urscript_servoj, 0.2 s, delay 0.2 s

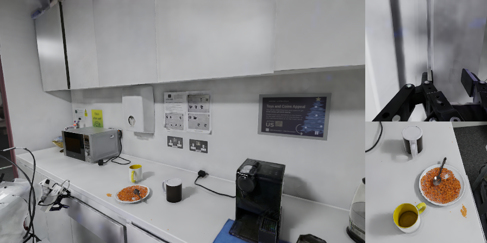R joints -40 -58 118 -147 19 183 -16, 322 412 -84, 75 3 -66, -66 -1 -75, 46. Camera -101 -767 552, 80 58 -14, 59 -81 -2
servoj([-0.6991, -1.0133, 2.0630, -2.5727, 0.3315, 3.1909, -0.2727])
rq_move(122)

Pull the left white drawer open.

servoj([-0.5654, -0.6485, 1.9763, -2.6545, 0.2859, 3.0127, -0.3674])
rq_move(123)
